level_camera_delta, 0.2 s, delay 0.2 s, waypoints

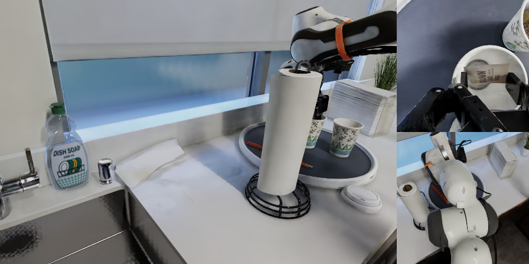R 410 285 820, 30 95 6, 24 -1 -97, 48. Camera 416, 2 41 91, 100 -5 0

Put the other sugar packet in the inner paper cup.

R503502498501500501513
